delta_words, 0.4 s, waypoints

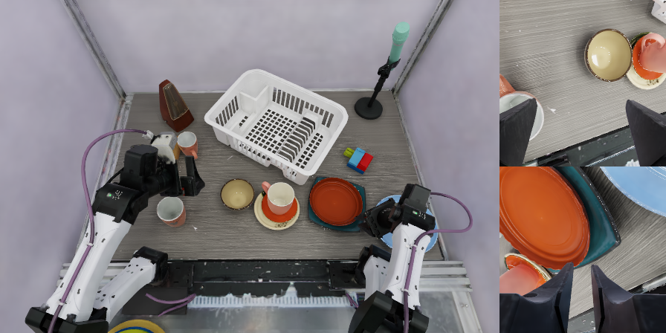R 319 882 314, -8 90 44, 41 43 -81, 20. L -188 739 378, 36 67 65, 93 -31 -20, 89. Camera 966, -2 87 50, 100 2 0

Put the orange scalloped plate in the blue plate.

R right 3 down 24 away 19 tipaway 3 cw 2 tipright 1 open 1 L right 0
